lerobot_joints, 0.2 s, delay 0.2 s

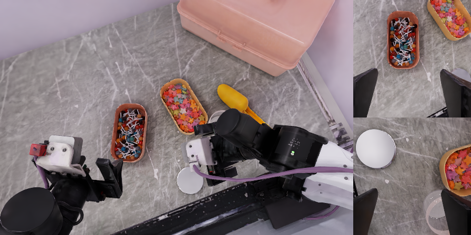R joints 42 64 47 -40 -21 -36, 169 -96 138, 15 61 -78, 99 -13 9, 85. L joints -35 54 60 -42 -5 -12, 229 145 260, 71 -41 -57, -42 -90 12, 85. Camera 146 -8 752, 23 -7 -97, -35 -94 -1
{"right_j1.pos": 42.2, "right_j2.pos": 63.8, "right_j3.pos": 47.3, "right_j4.pos": -39.8, "right_j5.pos": -20.5, "right_j6.pos": -35.7, "right_grip.pos": 100, "left_j1.pos": -35.4, "left_j2.pos": 53.6, "left_j3.pos": 60.4, "left_j4.pos": -42.3, "left_j5.pos": -4.6, "left_j6.pos": -12.0, "left_grip.pos": 100}

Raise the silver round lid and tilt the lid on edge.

{"right_j1.pos": 50.2, "right_j2.pos": 75.7, "right_j3.pos": 48.8, "right_j4.pos": -41.2, "right_j5.pos": -20.7, "right_j6.pos": -49.1, "right_grip.pos": 100, "left_j1.pos": -35.4, "left_j2.pos": 53.6, "left_j3.pos": 60.4, "left_j4.pos": -42.3, "left_j5.pos": -4.6, "left_j6.pos": -12.0, "left_grip.pos": 100}
